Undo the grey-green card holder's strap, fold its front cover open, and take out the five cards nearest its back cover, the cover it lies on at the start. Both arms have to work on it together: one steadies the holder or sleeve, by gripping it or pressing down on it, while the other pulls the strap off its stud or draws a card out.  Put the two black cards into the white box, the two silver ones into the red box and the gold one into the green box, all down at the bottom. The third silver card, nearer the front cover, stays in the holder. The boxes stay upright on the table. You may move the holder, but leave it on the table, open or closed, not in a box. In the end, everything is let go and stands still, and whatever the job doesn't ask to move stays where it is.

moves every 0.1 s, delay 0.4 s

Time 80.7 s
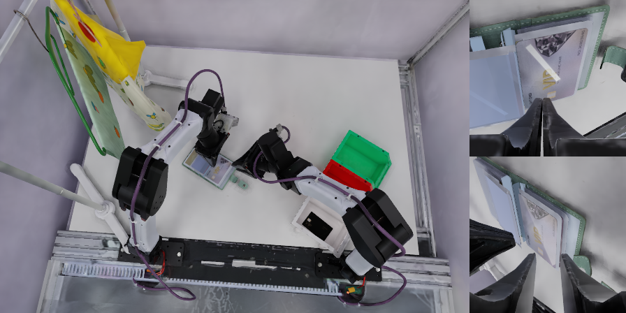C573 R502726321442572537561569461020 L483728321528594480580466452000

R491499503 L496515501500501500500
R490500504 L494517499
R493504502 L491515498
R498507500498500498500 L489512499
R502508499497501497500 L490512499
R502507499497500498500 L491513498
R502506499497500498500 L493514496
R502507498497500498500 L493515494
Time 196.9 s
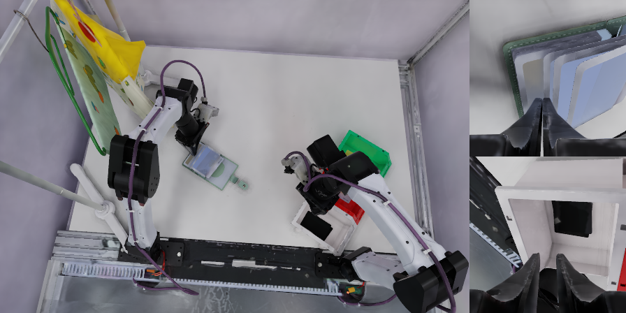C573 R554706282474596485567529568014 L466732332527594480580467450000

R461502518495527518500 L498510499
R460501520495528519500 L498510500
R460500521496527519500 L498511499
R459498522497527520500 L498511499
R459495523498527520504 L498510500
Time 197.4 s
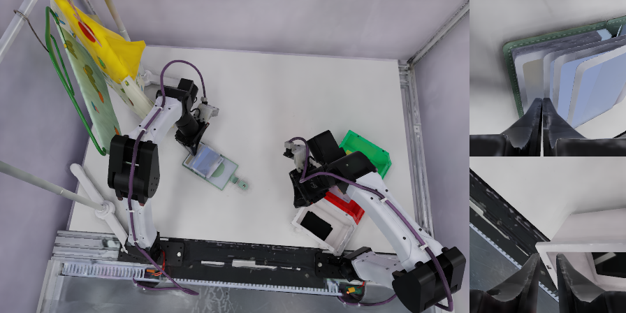C573 R543707288455589493578543545014 L466732332527594480580467450000

R458493524499527521500 L498511500
R455491524500526521500 L498511499
R454490526501526522500 L498510499
R452491529502526522500 L498511499
R451494532502527521500 L498511499
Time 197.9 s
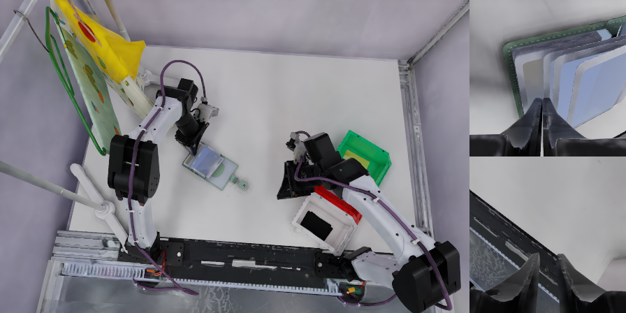C573 R532711295441581505580558515016 L466732332527594480580467450000

R452499535503526519500 L498511499
R452505537502525517500 L498511499
R458506535502523516500 L498510500
R460507534503520515500 L498511499
R461507533504519514500 L498511499
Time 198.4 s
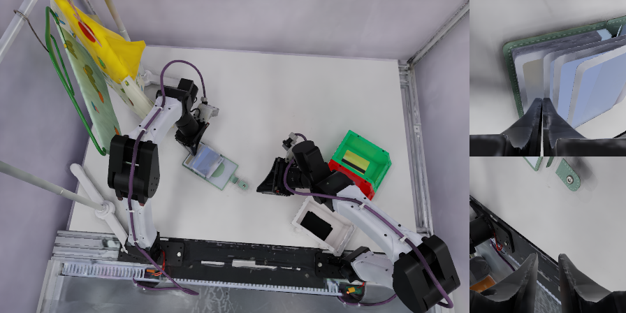C573 R518713300430569520569572492017 L466732332527594480580467450000

R460508533505517513500 L498511499
R469502527505514511500 L498510500
R471497527506512511500 L498511500
R471490529507511511500 L498511499
R470490529508509511500 L498511499
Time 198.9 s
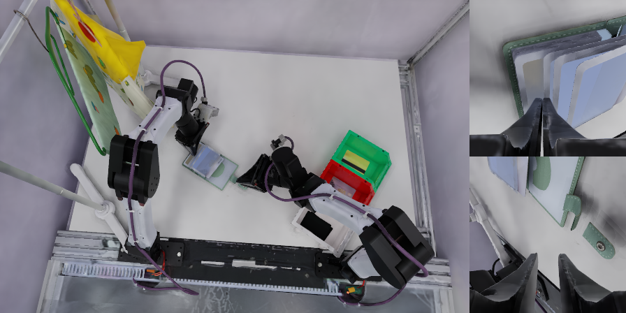C573 R504723308429563532558578475017 L466732332527594480580467450000

R472492524507508509500 L498511499
R477491520506506508500 L498510499
R480489518506505507500 L498511499
R481487518506504507500 L498510500
R483488516506504506500 L498511499
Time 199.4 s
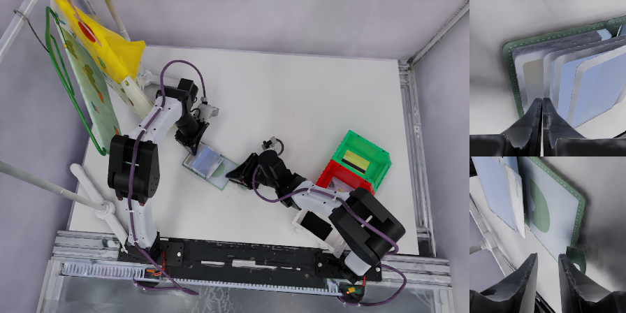C573 R497730313430560539552580469017 L466732332527594480580467450000

R485488513505503506500 L498511499
R486489511505503505500 L498511500
R486491511505503504500 L498510500
R485492511504502504500 L498510500
R488492510504502503500 L498511499
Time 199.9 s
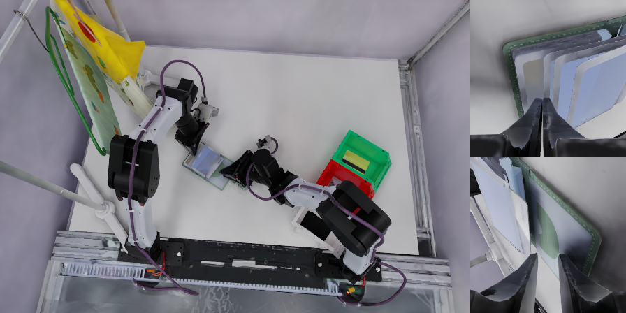C573 R492733317430558542549582469017 L466732332527594480580467450000

R491492508504502503500 L498511499
R494492506503502503500 L498510500
R494492505503503503500 L498511499
R494492506503503503500 L498511499
R494492505503502503500 L498511499
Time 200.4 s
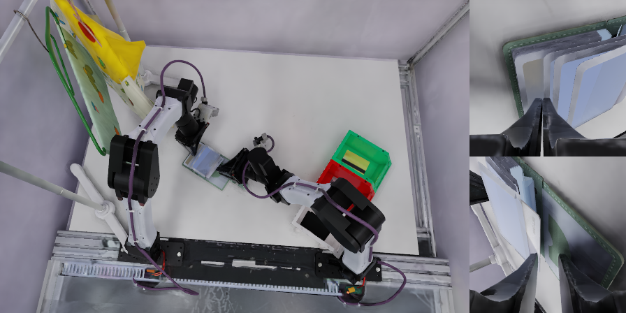C573 R488733319429556543547583470017 L466732332527594480580467450000

R495492505503502503500 L498511499
R496492505503501502500 L498510500
R497493504502501502500 L498510499
R497494503 L498511499
R498496501 L498511499
L498511499
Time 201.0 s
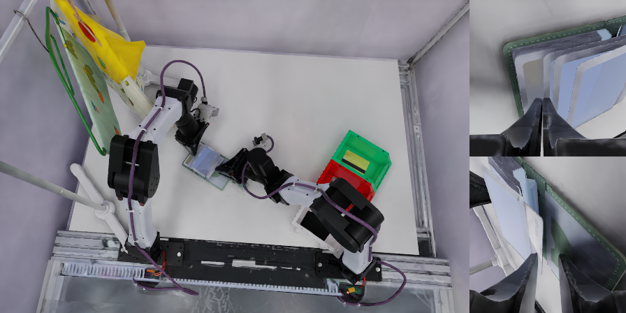C573 R488733320429555544546584470017 L466732332527594480580467450000

L498510500
L498510500
L498511499
R498501501 L498510500
R496501502 L498511499
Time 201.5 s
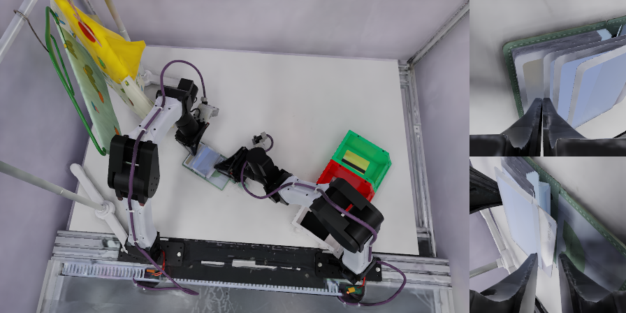C573 R487731321429553546544585471017 L466732332527594480580467450000

R495502503 L498510500
R494505503 L498511500
R496506502 L498511499
R498504501 L498510499
R500503500500500499495 L498511499
R500502499500500499495 L498510499
R500502500500500499492 L498511499
R500502500500500500493 L498511499
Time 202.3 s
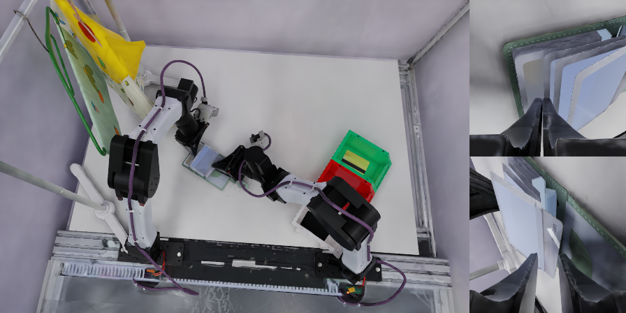C573 R485731322428552546544585472017 L466732332527594480580467450000

R500501500500500500494 L498511499
R499500500500500500495 L498510499
R500501500 L498511499
L498511499
L498510499
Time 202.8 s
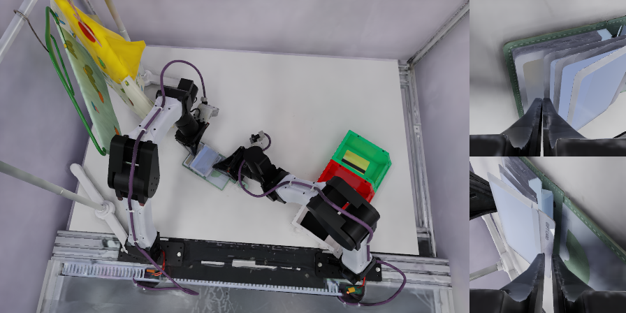C573 R485732322429553546544585471004 L466732332527594480580467450000

L498511499
R503503498500500500505 L498511499
R505503497 L498510499
R508505495 L498511499
R511507493 L498510500
R515508490 L498511499
R517506489 L498511499
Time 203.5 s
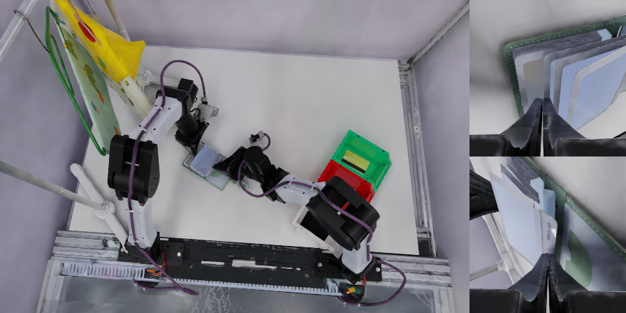C573 R485731322428552546544585472000 L466732332527594480580467450000

R518502490 L498510499
R518496491 L498510499
R522494488 L498511499
R524492485 L498511499
R525482485 L498510499
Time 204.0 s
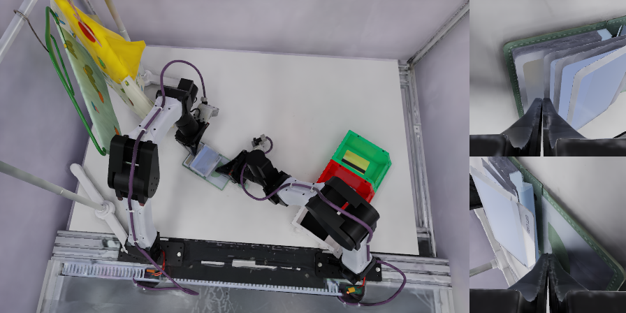C573 R487734320428553546544585472000 L466732332527594480580467450000

R525472487 L498510499
R524464488 L498511499
R524463487 L498510499
R520478488 L498510500
R516494489497498497500 L498511499
